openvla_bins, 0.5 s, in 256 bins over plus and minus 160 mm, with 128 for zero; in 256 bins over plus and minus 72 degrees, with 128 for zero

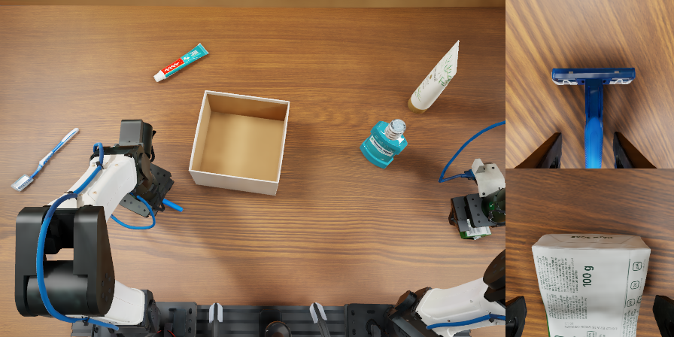R 471 104 915, 0 29 96, 99 -11 3, 84. L -211 67 936, 0 31 95, 43 -86 28, 35. Camera 927, 0 -30 -95

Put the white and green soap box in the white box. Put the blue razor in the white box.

127 127 128 129 127 127 108 128 128 128 128 128 128 0
